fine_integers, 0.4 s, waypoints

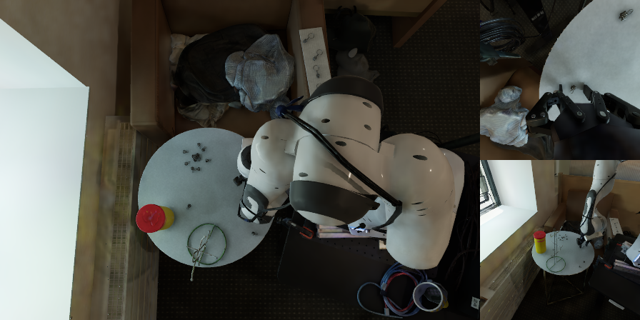R 370 -16 -77, 0 0 -100, 53 85 0, 56. Camera 370 111 1011, 4 -15 -99, -96 -29 0
37020,-1588,-7690,-8571,-30197,-49,5621

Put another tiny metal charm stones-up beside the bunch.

36945,-1589,-7377,-8635,-30210,-3,5644
